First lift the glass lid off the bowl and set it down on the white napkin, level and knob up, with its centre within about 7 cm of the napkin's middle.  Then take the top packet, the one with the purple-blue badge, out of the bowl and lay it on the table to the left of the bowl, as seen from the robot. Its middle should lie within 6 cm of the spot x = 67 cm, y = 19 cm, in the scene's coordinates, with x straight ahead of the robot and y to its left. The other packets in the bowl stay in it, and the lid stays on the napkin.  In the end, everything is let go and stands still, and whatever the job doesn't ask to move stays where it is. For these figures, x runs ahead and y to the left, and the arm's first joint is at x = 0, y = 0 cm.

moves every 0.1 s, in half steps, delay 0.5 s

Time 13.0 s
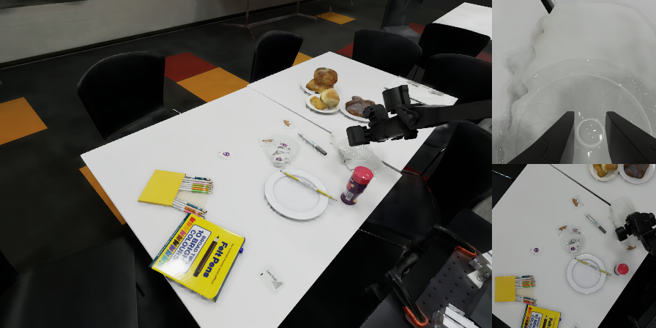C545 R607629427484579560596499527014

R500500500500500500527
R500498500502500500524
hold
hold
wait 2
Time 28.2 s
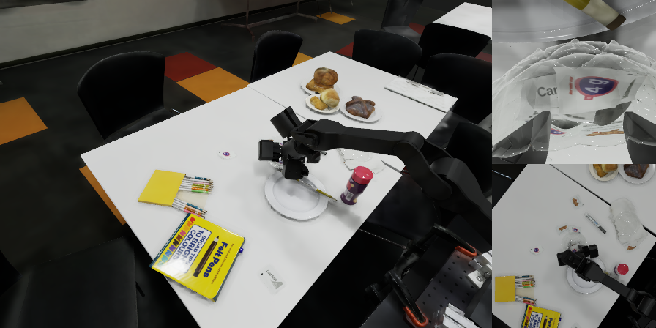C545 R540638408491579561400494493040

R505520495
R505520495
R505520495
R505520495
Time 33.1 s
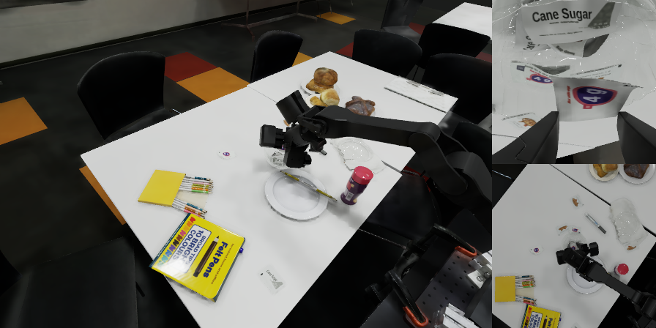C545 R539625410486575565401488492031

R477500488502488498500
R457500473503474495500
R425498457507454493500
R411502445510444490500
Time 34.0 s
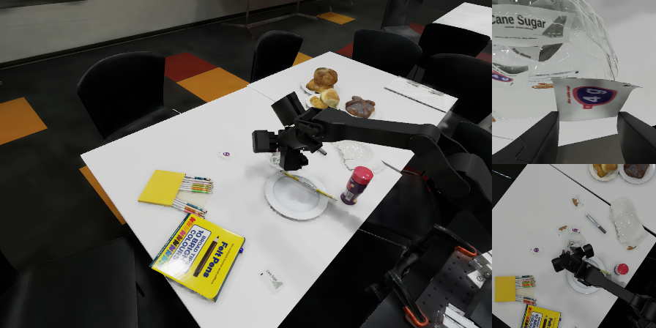C545 R529624404474574562405491471031

R475556484
R486540490
R493524497
R498512500
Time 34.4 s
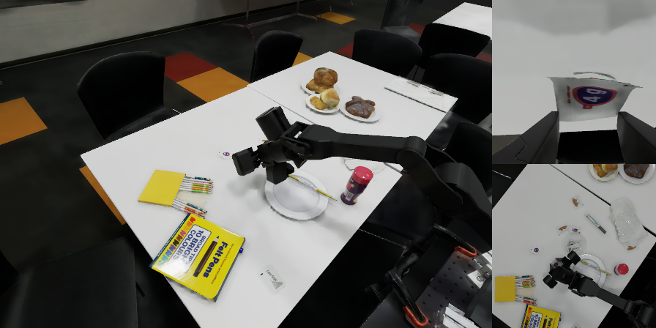C545 R512629394458570557418498442031

R500504502
hold
hold
hold
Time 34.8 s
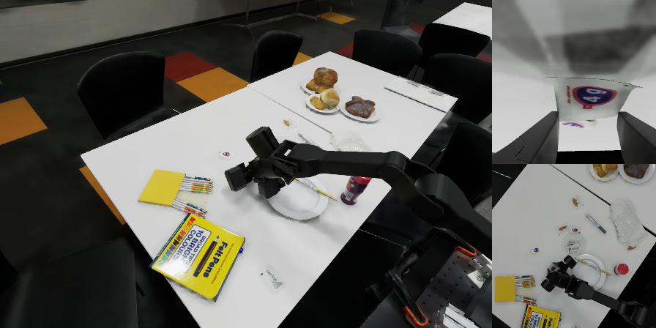C545 R508639391458570557419500441031

R500498502500500502519
R500498500500500502519
R500500500500500500511
hold
hold
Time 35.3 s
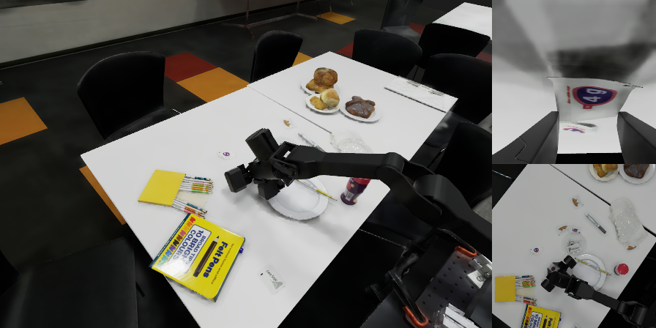C545 R508640391458570557419500441031

hold
hold
R504482497
R505466495
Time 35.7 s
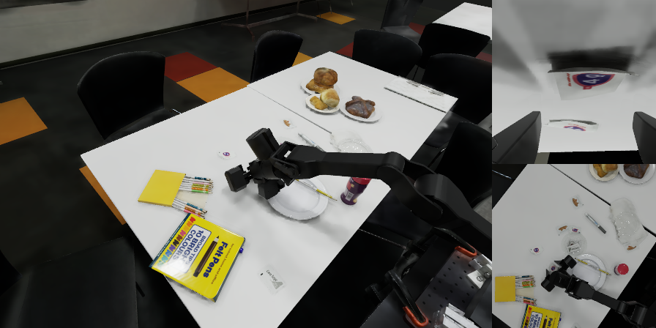C545 R508640391457570557419499441050

R518444487
R530432476
R534440476500500500506
R529446479500500500506
R516472489
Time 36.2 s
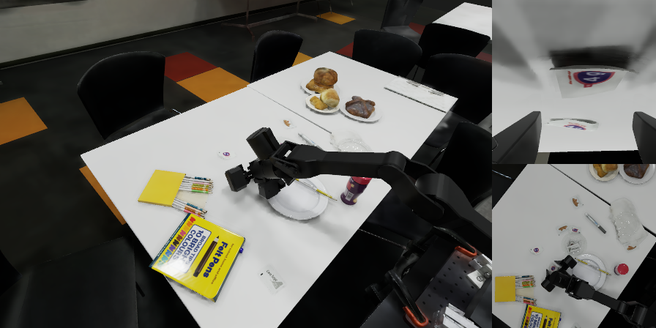C545 R509638391458570557419499441050

R506490497
hold
hold
hold
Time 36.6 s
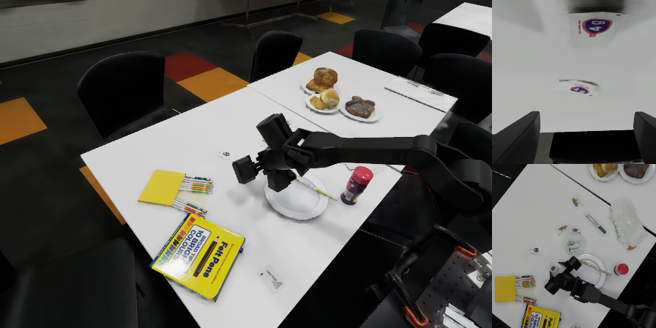C545 R514626388457570557419499441054

hold
hold
hold
hold
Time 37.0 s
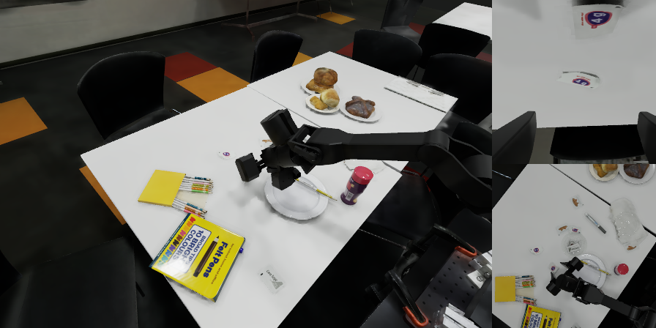C545 R515623387457570557419499441056

hold
hold
hold
hold
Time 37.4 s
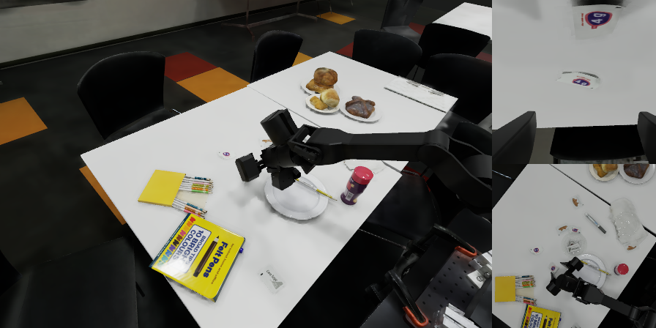C545 R515623387457570557419499441056

hold
hold
hold
hold
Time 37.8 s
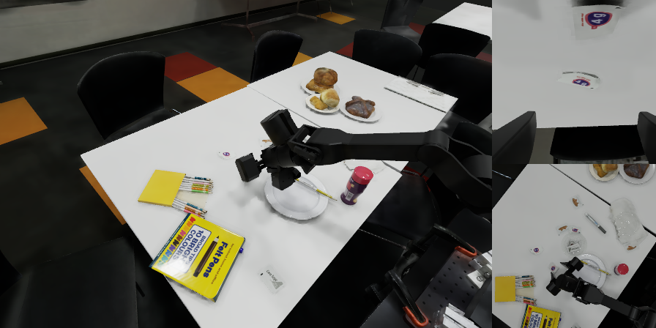C545 R515623387457570557419499441056

done
